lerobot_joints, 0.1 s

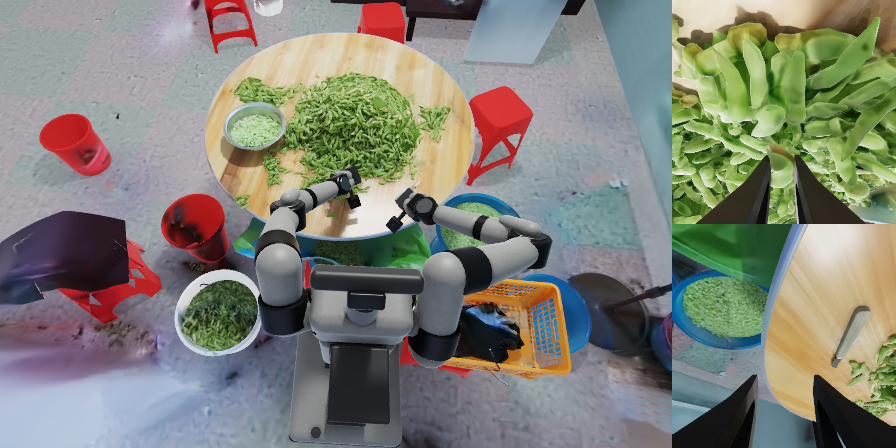R joints -54 53 -79 -107 -51 17 -62, 455 -195 116, 35 -23 -91, 68 73 8, 35. L joints -51 3 -75 -44 -68 2 -40, 612 56 57, 59 11 -80, -38 91 -15, 15. Camera -199 39 1219, 47 3 -88, 6 -100 0
{"right_j1.pos": -54.1, "right_j2.pos": 52.6, "right_j3.pos": -79.0, "right_j4.pos": -107.3, "right_j5.pos": -51.1, "right_j6.pos": 17.5, "right_j7.pos": -62.0, "right_grip.pos": 38, "left_j1.pos": -51.0, "left_j2.pos": 3.0, "left_j3.pos": -75.0, "left_j4.pos": -44.1, "left_j5.pos": -67.7, "left_j6.pos": 1.9, "left_j7.pos": -39.9, "left_grip.pos": 16}

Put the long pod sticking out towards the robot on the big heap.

{"right_j1.pos": -54.1, "right_j2.pos": 52.6, "right_j3.pos": -79.0, "right_j4.pos": -107.3, "right_j5.pos": -51.1, "right_j6.pos": 17.5, "right_j7.pos": -62.0, "right_grip.pos": 40, "left_j1.pos": -51.0, "left_j2.pos": 3.0, "left_j3.pos": -75.0, "left_j4.pos": -44.1, "left_j5.pos": -67.7, "left_j6.pos": 1.9, "left_j7.pos": -39.8, "left_grip.pos": 33}
